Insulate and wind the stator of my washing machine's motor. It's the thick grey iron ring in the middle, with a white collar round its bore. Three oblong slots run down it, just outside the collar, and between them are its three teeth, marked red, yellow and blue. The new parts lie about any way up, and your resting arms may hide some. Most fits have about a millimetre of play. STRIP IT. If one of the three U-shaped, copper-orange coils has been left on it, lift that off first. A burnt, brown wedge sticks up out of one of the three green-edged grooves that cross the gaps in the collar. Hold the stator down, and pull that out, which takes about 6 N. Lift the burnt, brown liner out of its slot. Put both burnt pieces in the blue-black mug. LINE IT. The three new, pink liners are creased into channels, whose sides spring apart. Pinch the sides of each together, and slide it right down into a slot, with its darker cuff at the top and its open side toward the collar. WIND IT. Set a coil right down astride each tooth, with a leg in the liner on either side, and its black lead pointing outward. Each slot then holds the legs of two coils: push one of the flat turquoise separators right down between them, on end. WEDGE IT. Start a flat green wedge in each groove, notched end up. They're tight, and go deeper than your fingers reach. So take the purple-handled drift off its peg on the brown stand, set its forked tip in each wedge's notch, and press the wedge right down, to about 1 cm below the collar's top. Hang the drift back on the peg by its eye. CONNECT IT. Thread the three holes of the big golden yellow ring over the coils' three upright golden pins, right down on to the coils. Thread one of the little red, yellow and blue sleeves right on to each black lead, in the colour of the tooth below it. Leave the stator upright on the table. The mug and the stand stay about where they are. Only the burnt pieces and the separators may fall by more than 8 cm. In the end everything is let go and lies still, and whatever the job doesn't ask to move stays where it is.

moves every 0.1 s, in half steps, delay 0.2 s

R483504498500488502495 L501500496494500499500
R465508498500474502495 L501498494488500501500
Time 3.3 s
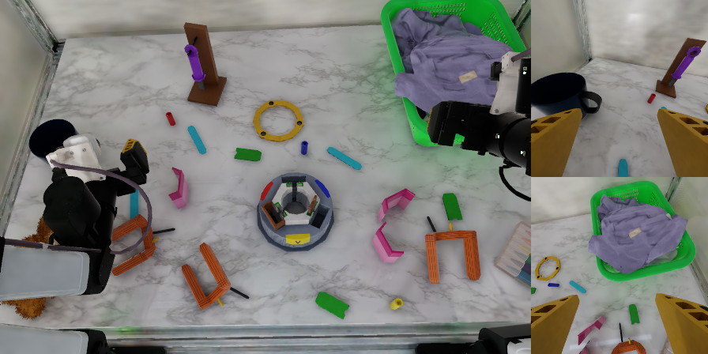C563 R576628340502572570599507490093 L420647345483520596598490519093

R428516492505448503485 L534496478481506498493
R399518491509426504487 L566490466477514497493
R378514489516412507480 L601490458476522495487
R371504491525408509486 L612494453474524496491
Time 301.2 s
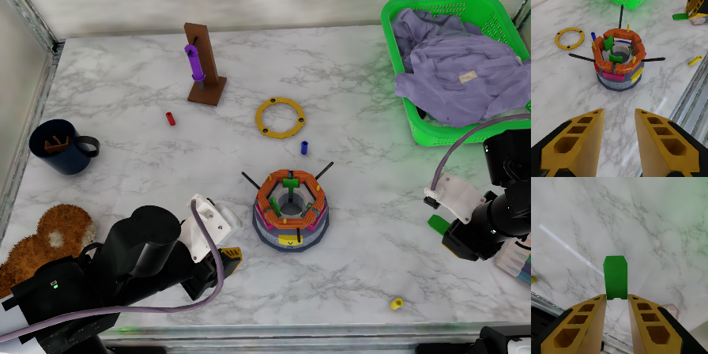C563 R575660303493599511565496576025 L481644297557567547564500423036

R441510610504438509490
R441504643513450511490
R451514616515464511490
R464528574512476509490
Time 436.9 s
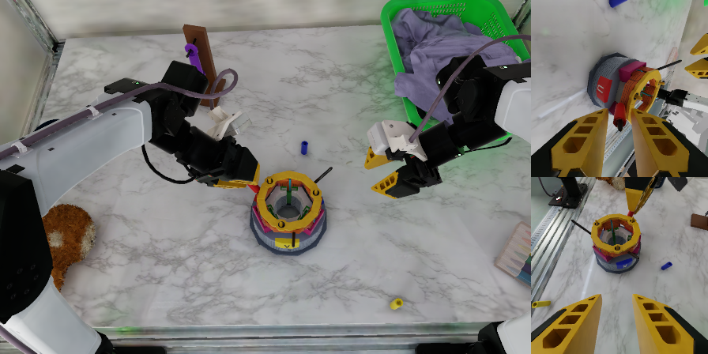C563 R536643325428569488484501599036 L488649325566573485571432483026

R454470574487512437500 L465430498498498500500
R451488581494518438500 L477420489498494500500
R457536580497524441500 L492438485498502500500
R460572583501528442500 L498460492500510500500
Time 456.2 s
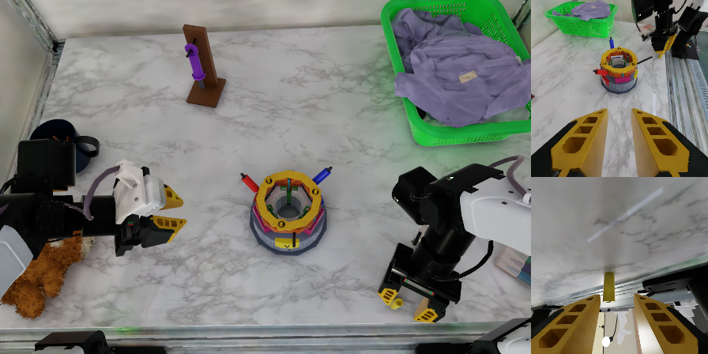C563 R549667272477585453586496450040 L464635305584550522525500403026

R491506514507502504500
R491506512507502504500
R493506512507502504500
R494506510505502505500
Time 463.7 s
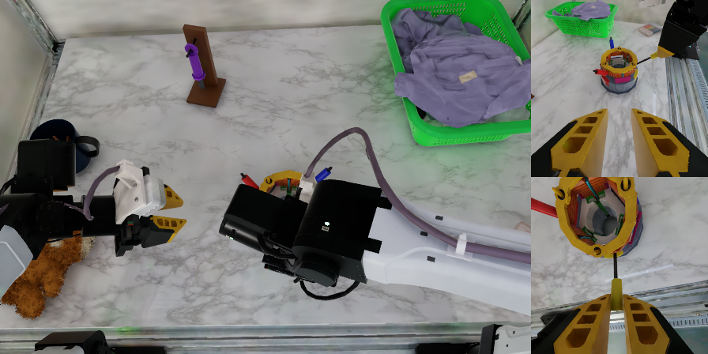C563 R505643290490597521595516473013 L464635305584550522525500403026

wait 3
R494508510503498503490
R492512518503494505490
R496526528503494505490
R499536533503494503490
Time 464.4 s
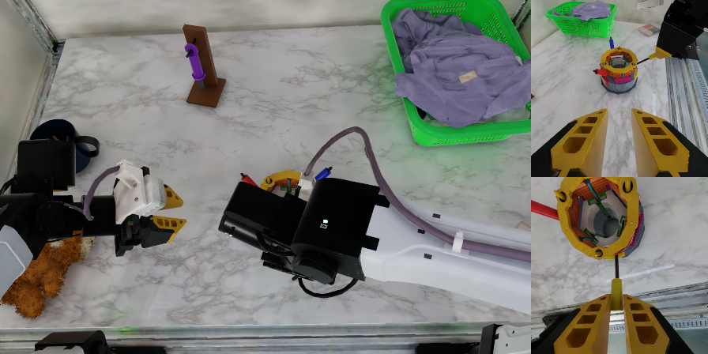C563 R504644292488597522595517473013 L464635305584550522525500403026

R502536528502494501490
R503532522500494500490
R500522510500494498490
R499512502498494499490
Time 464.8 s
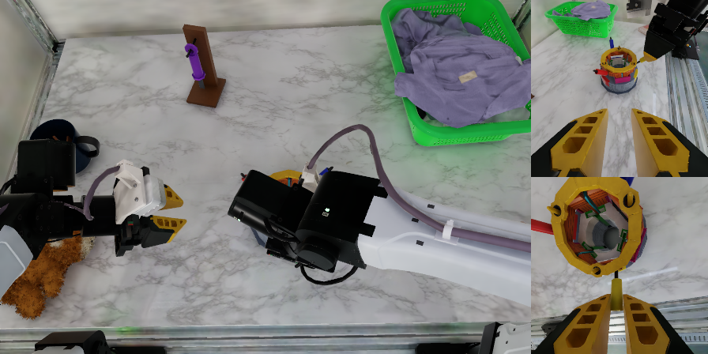C563 R506649297488596523594518473013 L464635305584550522525500403026

R499508496498494499490
R499506496
R499504496498496500515
R499504496498496500515
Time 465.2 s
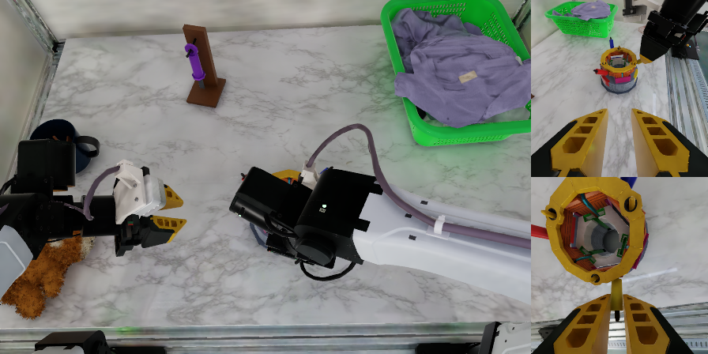C563 R506650298488597523595518473013 L464635305584550522525500403026

R499504496498496500513
R501504494
R501504494
R501502496
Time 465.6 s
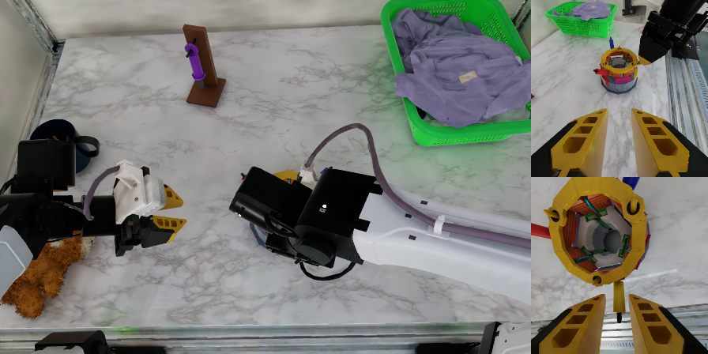C563 R505650298488597523595518475027 L464635305584550522525500403026

hold
hold
hold
hold
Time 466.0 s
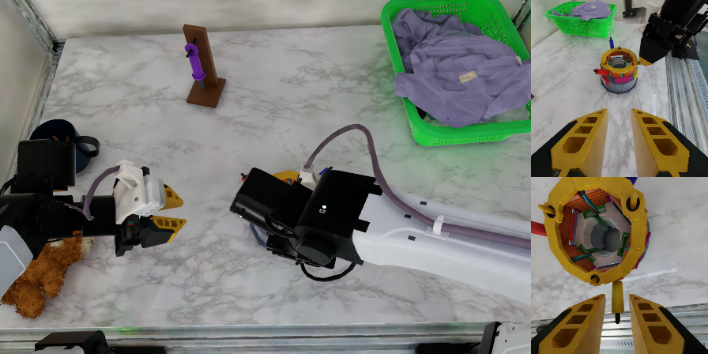C563 R505650297488597522595518475027 L464635305584550522525500403026

hold
R505488495500500498500
R510476491499500496500
R515454486497500495500
R518430481496498493500
R521396477496498493500
R528378471496496493500
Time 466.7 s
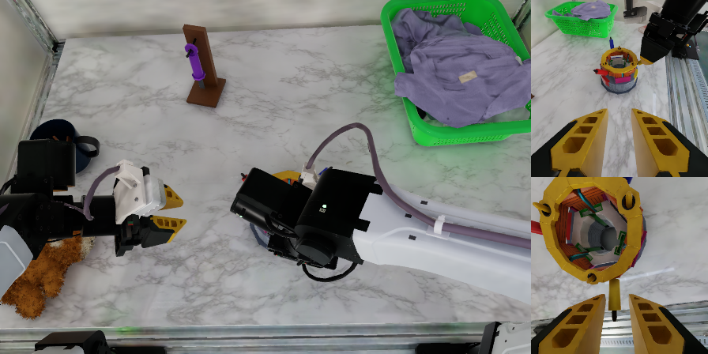C563 R507648297490597521596515475027 L464635305584550522525500403026

R525370474499496496500
R520368473500494500500
R514390474500494502500
R513416476500494502500
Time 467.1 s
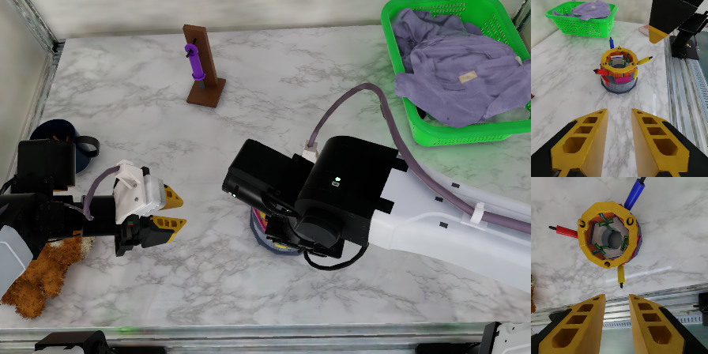C563 R506630297488597521595517476027 L464635305584550522525500403026

R517452477500494498500
R516472480499496496500
R512478483
R507478486
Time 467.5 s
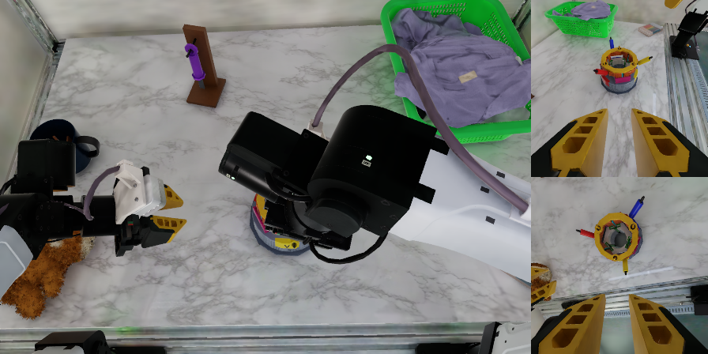C563 R506623296487597522596518477027 L464635305584550522525500403026

R505478486
R504476489
R504480491
R505488495
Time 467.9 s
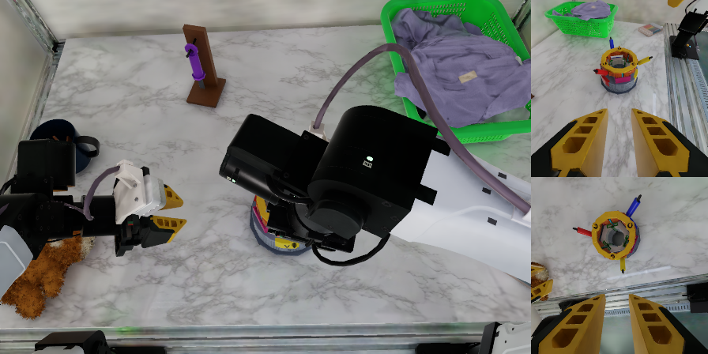C563 R507622294487597521596517478027 L464635305584550522525500403026

R505494497
R504494499
R502494501
R500494502
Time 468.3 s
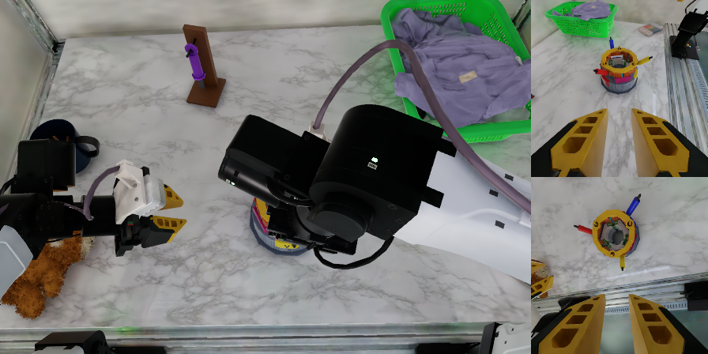C563 R507621294488597521596517478027 L464635305584550522525500403026

R500494502
R500496502
hold
hold
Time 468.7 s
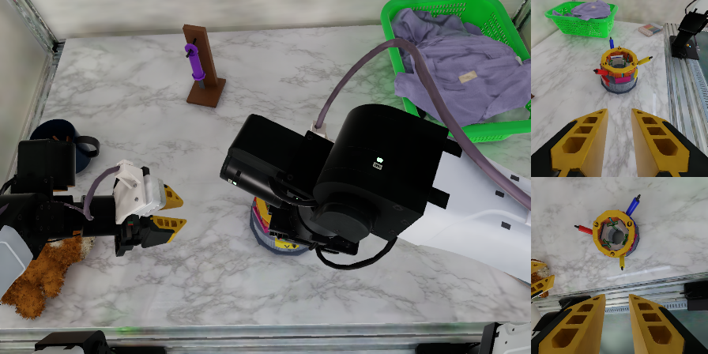C563 R507620293487597521596517478027 L464635305584550522525500403026

hold
hold
hold
hold
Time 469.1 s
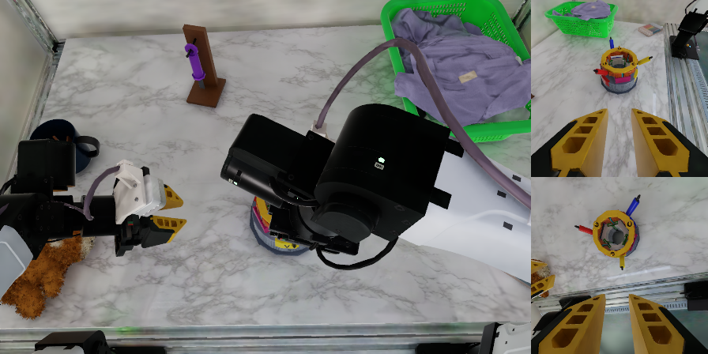C563 R507620293487597521596518478027 L464635305584550522525500403026

hold
hold
hold
hold
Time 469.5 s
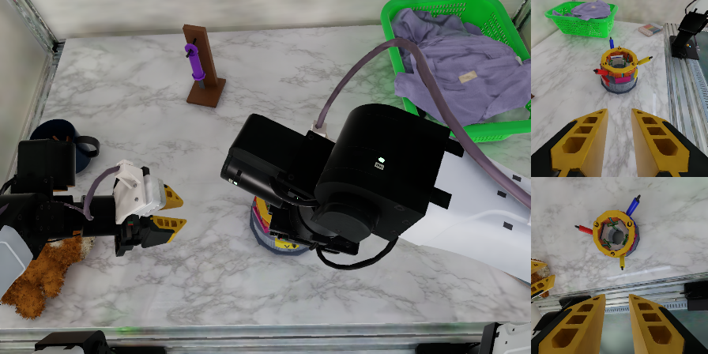C563 R507620293487597521596518478027 L464635305584550522525500403026

hold
hold
hold
hold
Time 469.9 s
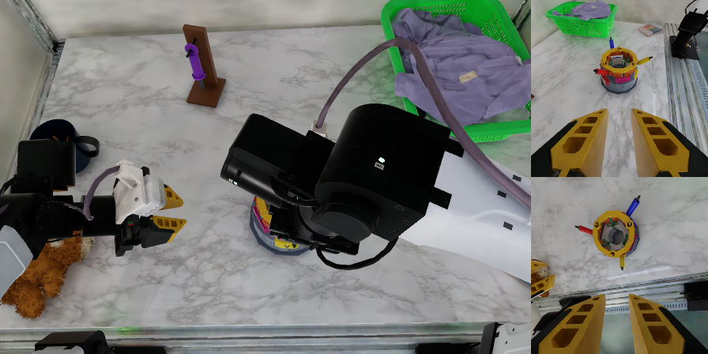C563 R507620294487597521596518478027 L464635305584550522525500403026

done
